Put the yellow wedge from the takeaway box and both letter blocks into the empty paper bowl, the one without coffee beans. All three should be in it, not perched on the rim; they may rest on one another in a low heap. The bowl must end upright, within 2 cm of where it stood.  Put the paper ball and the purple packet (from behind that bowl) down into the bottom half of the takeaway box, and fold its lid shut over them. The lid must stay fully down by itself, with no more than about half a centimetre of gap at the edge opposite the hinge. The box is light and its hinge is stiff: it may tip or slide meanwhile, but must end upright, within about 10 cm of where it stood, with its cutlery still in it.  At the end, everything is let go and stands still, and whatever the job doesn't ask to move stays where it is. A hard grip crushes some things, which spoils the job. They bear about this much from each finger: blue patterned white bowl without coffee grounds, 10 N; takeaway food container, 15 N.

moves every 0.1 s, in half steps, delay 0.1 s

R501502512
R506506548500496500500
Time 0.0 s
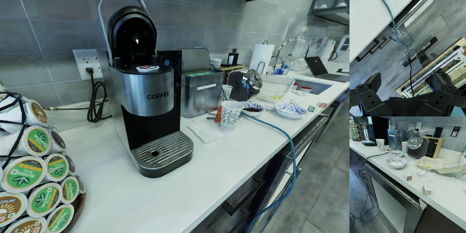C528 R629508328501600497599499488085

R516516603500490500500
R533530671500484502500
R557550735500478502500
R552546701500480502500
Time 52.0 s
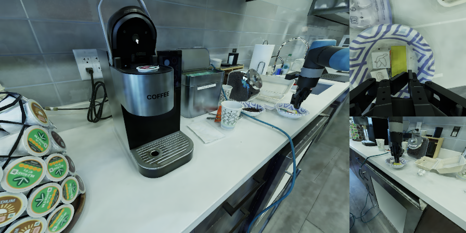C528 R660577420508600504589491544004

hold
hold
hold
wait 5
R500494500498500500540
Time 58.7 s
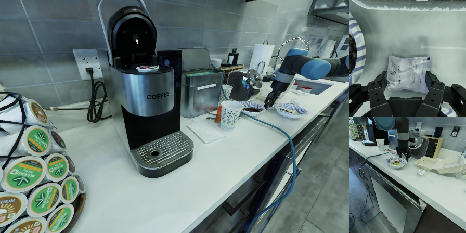C528 R634586436491599510579501561062

R489444505
R492442502
R494440501
R498440499
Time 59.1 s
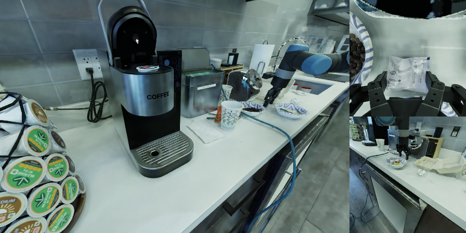C528 R633581437491599510579501561062

R501442496
R504444491
R507446486
R507456488
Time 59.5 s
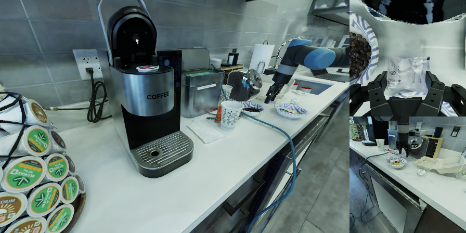C528 R633575436491599510579501561061

R506466490
R505476495
R503482497
R502486500
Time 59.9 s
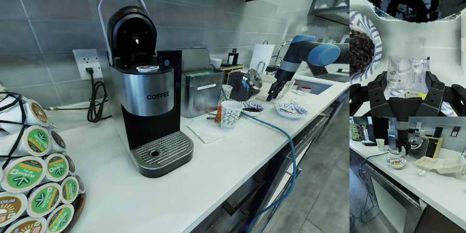C528 R634572435491599510579501561061

R500490500
R500494500
hold
hold
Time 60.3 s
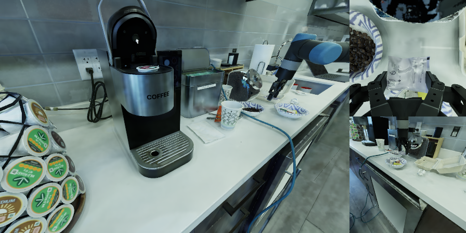C528 R634570434491599511579500561061

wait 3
R505502513
R524500548500496500490
R552500594500494500490
R587504641500492498490
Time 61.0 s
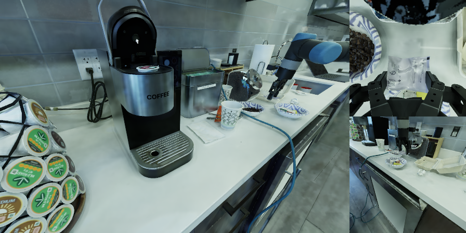C528 R635570437491599511579500562061

R618508677500490498490
R641514692500488500490
R651520685498488500490
R643524660498488500490
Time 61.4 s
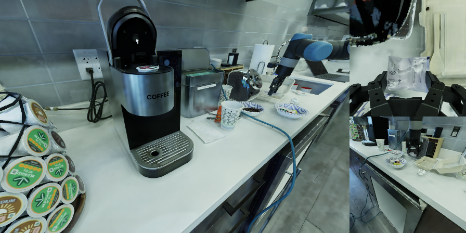C528 R649570458491599511576500565061

R617524621498490500490
R580520579498494500490
R549516546
R524512523
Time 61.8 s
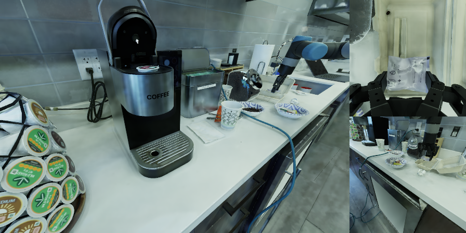C528 R663572472491599510573500568061

R511510512
R505508505
R502506501
R500504500
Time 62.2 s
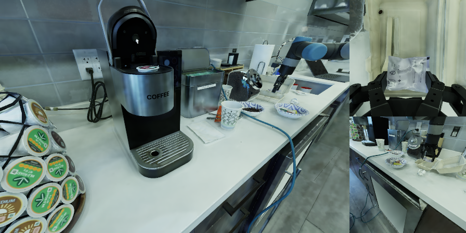C528 R664573473491599510573500568061

hold
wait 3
R499510502
R501520504502498500490
R501530506
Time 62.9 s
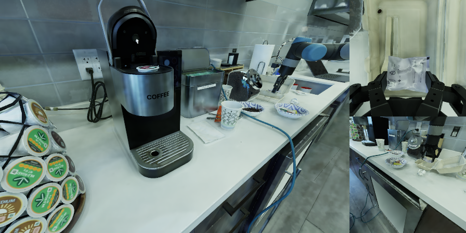C528 R664574474490599510573500568061

R501540506
R501534504
R500536502
R500534502
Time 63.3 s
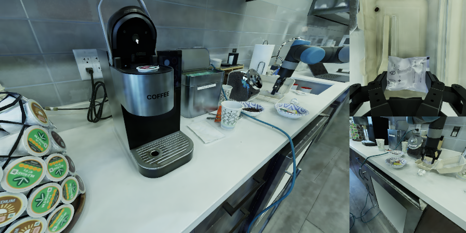C528 R664577474491599510573500569061

R500530500
R502528500
R502528500
R502522500
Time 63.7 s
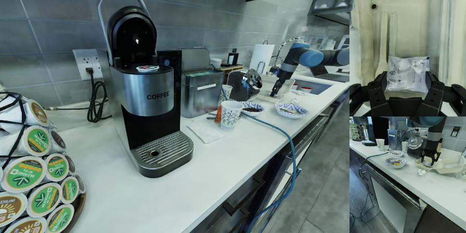C528 R664581474491599510573500569061

R502518500
R500512500
R500508500
R500506500498500500521
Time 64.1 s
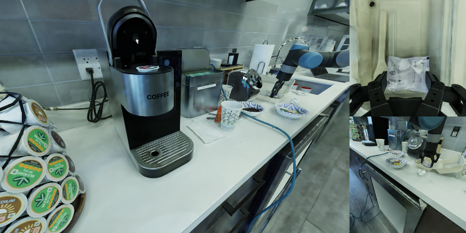C528 R664582475491599510573500569061

R502506500498500500521
R502504500498500500521
R502502500500500500521
R500490500500500500516
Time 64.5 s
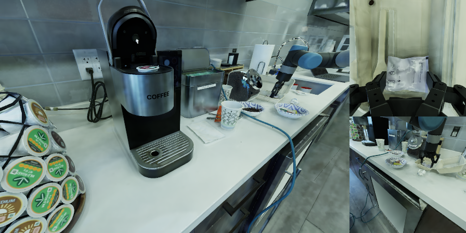C528 R664583474490599510573500569080

R500478500
R500470500500500500494
R500460500502500500494
R500454502502500500494
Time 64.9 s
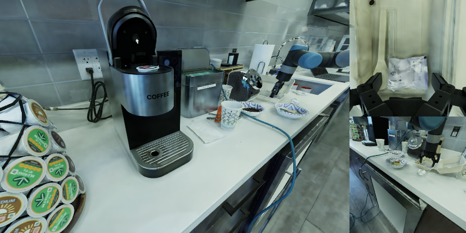C528 R664582474490599509573501569081

R500448502
R500456502
R500464502
R500472502
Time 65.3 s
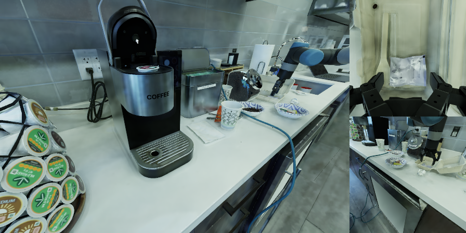C528 R664579474490599509573501569076

R500478502
R500480502
R500482502
R500488502
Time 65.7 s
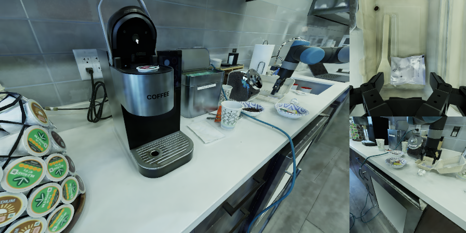C528 R664577474490599509573501569076

R500492500
hold
hold
R500504500
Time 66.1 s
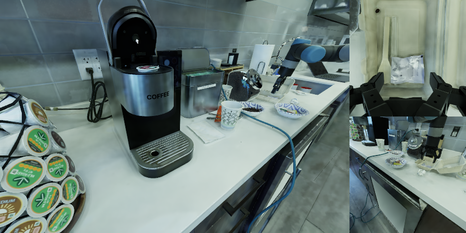C528 R664575474490599510573500569076

R500506500
R500506500
R500506500
R500506500
R500506500
R500506500
R529504476495500497500
R592500423489500488500
R650494366481500482500
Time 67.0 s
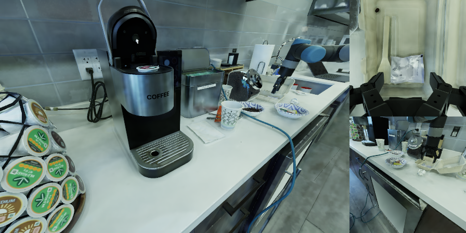C528 R665575474491599510573500569076

R664488348479500481500
R631486372484500484500
R587488412489500488500
R547490449494500493500
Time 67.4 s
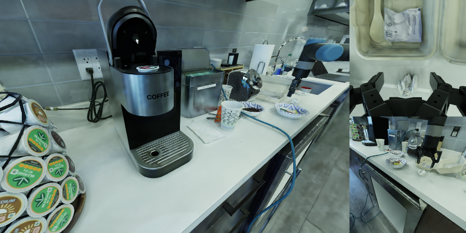C528 R684575457499600501573500569076

R524492473
R511492487
R507492494
R503492497
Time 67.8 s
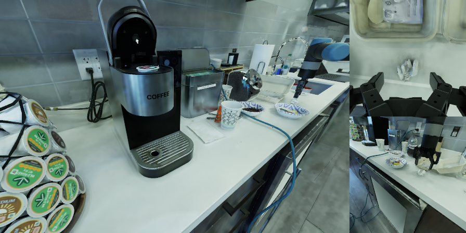C528 R687575454500600500573500569076

R500494500
R498496500
hold
hold
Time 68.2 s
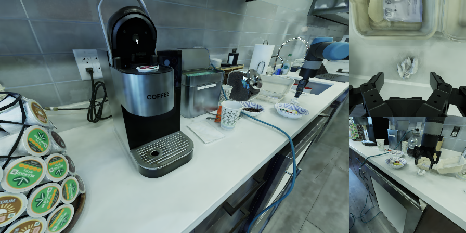C528 R687574454500600500573500569076

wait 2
R497510503
R495520505
R493530506
R493538506
R493544504
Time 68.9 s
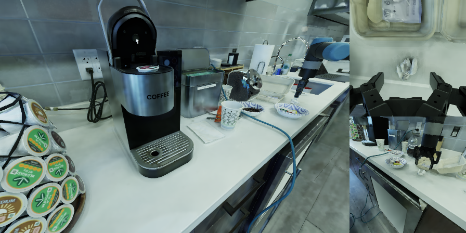C528 R687575454501600501573499569076

R494548501
R494548500
R494548500
R496544499
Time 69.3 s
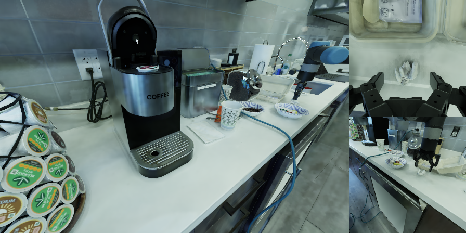C528 R687579455501600501573499569076

R496540499
R496532499
R495526497
R495520497498498500460
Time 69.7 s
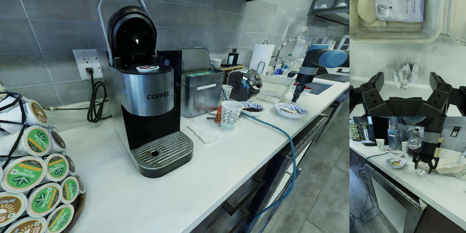C528 R687582455501600501573499569076

R495516497498498500460
R495514497498498500460
R496514499
R496512499498500500460
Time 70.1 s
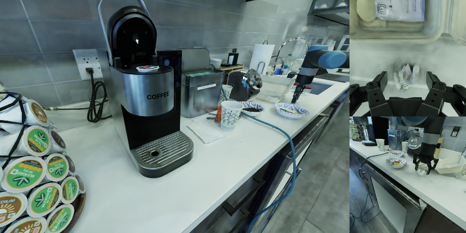C528 R687583455501600501573499569057

R498510499498500500460
R498496499498500500464
R500482500498500500464
R500470500500500500466
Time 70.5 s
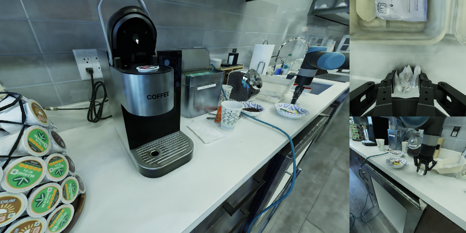C528 R686585455500600500572500569034

R500460500500500500466
R500452502500500500466
R500446502
R501442504
